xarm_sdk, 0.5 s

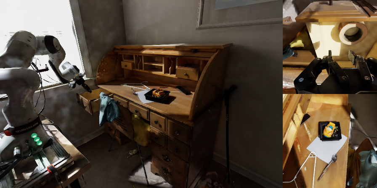R 585 478 367, 44 -14 -89, 16 98 -8, 44. Camera -43 -804 847, 69 62 -38, 65 -76 -6
arm.set_servo_cartesian([584.9, 477.7, 366.6, -174.9, 27.0, 173.4])
arm.set_gripper_position(447)

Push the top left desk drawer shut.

arm.set_servo_cartesian([452.4, 415.4, 337.9, -161.4, 38.1, 186.0])
arm.set_gripper_position(442)
